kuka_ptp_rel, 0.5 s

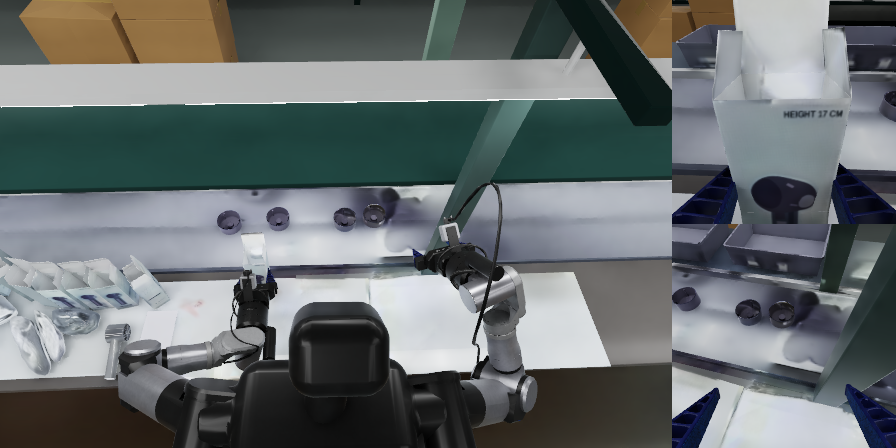R joints -18 -46 -27 -132 -59 90 -81, 439 -313 345, 78 23 -59, 26 -96 -2, 103. L joints -35 57 -73 -118 -38 74 -18, 464 206 168, 97 3 -24, 4 -100 3, 65. Camera -100 -6 1321, 54 -3 -84, -4 -100 2

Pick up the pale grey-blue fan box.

L: PTP_REL {A1 5.70, A2 -8.08, A3 -2.62, A4 18.00, A5 -23.70, A6 -0.67, A7 -13.64}
L: GRIP(60.5)
